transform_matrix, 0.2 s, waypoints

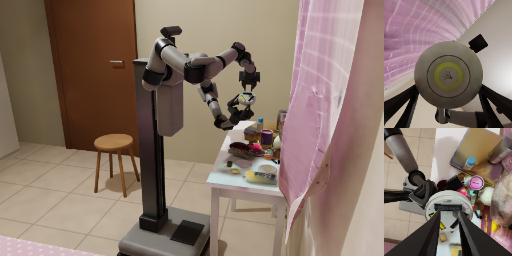R 420 103 358, -12 48 -87, 97 22 -2, 26. L 403 87 299, 38 -16 91, -72 56 40, 87. Base. Camera 732 -1479 728, -34 87 -34, 93 36 0
right matrix: -0.187 0.975 -0.123 0.420 0.850 0.224 0.478 0.103 0.493 -0.015 -0.870 0.358; gripper: 0.026
left matrix: 0.579 -0.721 0.381 0.403 0.810 0.564 -0.163 0.087 -0.097 0.402 0.910 0.299; gripper: 0.087
base: 0.000 0.000 0.000

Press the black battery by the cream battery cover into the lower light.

right matrix: -0.188 0.975 -0.121 0.420 0.850 0.223 0.476 0.104 0.491 -0.013 -0.871 0.356; gripper: 0.018
left matrix: 0.579 -0.721 0.380 0.402 0.810 0.564 -0.163 0.087 -0.097 0.402 0.911 0.299; gripper: 0.070
